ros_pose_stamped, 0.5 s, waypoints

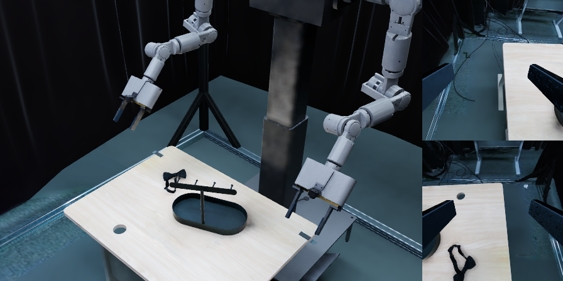R 510 -412 285, 73 2 -69, -1 -100 -4, 94. L 502 406 276, 71 0 -70, 1 -100 1, 94. Base. Camera 1451 891 1276, -61 -55 -56, -67 74 0
right_pose: {position: {x: 0.5096, y: -0.4117, z: 0.2850}, orientation: {x: -0.918, y: 0.014, z: -0.395, w: 0.017}}
right_gripper: {position: 0.0940}
left_pose: {position: {x: 0.5021, y: 0.4058, z: 0.2755}, orientation: {x: 0.923, y: 0.005, z: 0.386, w: 0.002}}
left_gripper: {position: 0.0940}
base: {forward: 0.0000, left: 0.0000, turn_left: 0.000}

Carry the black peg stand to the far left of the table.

right_pose: {position: {x: 0.5096, y: -0.4118, z: 0.2850}, orientation: {x: -0.919, y: 0.014, z: -0.395, w: 0.017}}
left_pose: {position: {x: 0.5021, y: 0.4056, z: 0.2756}, orientation: {x: 0.923, y: 0.005, z: 0.386, w: 0.002}}
base: {forward: 0.0144, left: 0.0165, turn_left: 0.003}
